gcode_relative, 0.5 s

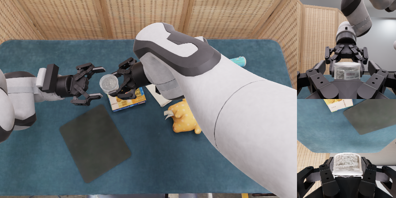R 460 107 237, -4 80 -60, -100 -5 0, 54. L 460 145 252, 3 -96 29, -100 -3 1, 85. Camera 167 -16 874, 36 1 -93, 4 -100 1

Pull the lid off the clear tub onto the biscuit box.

T1 G91 G1 X0.3 Y-0.4 Z-0.3 A0.0 B0.0 C0.0 S14.3
T2 G91 G1 X0.7 Y-3.4 Z-0.2 A-0.1 B0.3 C-0.3 S84.9
